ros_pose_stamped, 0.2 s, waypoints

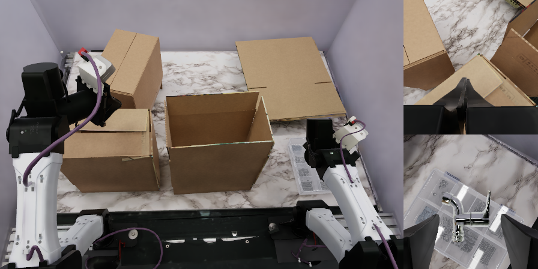R 193 -402 119, 42 -70 -58, -85 -52 1, 84. L 246 219 346, 69 -59 -42, -65 -76 0, 0. Camera -193 53 933, 50 -6 -86, -5 -100 4
right_pose: {position: {x: 0.1933, y: -0.4018, z: 0.1189}, orientation: {x: 0.776, y: -0.434, z: 0.398, w: 0.227}}
right_gripper: {position: 0.0837}
left_pose: {position: {x: 0.2456, y: 0.2187, z: 0.3460}, orientation: {x: 0.789, y: -0.291, z: 0.507, w: 0.189}}
left_gripper: {position: 0.0000}

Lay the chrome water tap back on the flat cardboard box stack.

right_pose: {position: {x: 0.1931, y: -0.4022, z: 0.1188}, orientation: {x: 0.776, y: -0.434, z: 0.397, w: 0.229}}
right_gripper: {position: 0.0849}
left_pose: {position: {x: 0.2458, y: 0.2188, z: 0.3459}, orientation: {x: 0.789, y: -0.291, z: 0.507, w: 0.188}}
